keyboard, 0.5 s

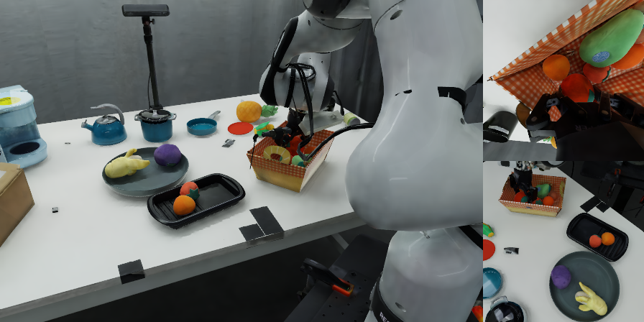R 161 559 1039, -10 97 23, -86 3 -51, 73. Camera 602, 0 50 86, 100 0 0

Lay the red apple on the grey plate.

> x41
